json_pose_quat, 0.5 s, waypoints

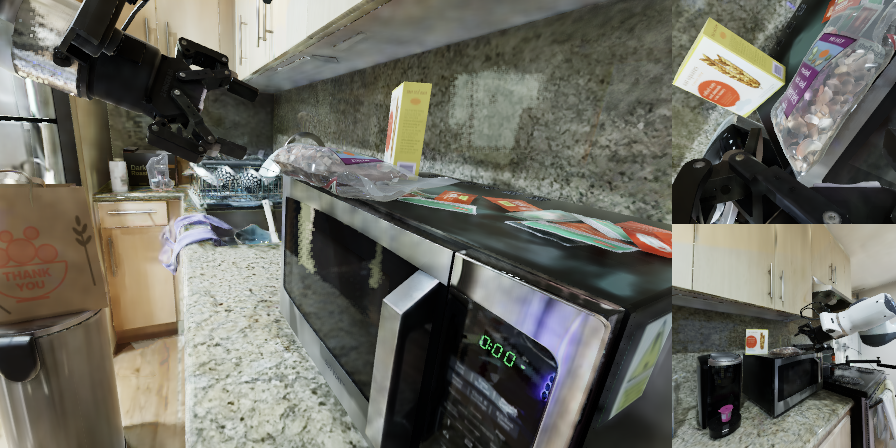R 552 -82 366, 89 -34 -31, -44 -43 -78, 87. Camera 315 -465 366, 70 66 -28, 70 -71 7
{"arm": {"position": [0.552, -0.082, 0.366], "rotation": [0.176, -0.637, 0.502, -0.558], "gripper": 0.087}}

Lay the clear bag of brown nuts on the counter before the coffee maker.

{"arm": {"position": [0.559, -0.122, 0.330], "rotation": [0.340, -0.515, 0.577, -0.535], "gripper": 0.080}}
